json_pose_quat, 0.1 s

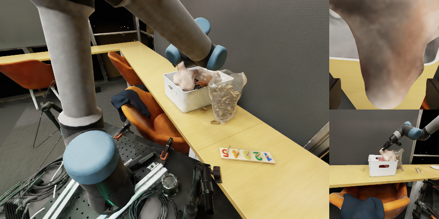R 658 49 266, 53 48 -70, -76 64 -13, 72. Camera -77 -257 536, 68 40 -61, 49 -87 -3
{"arm": {"position": [0.658, 0.049, 0.266], "rotation": [0.371, -0.412, 0.826, 0.104], "gripper": 0.072}}

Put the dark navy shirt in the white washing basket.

{"arm": {"position": [0.637, 0.049, 0.345], "rotation": [0.349, -0.401, 0.842, 0.090], "gripper": 0.085}}
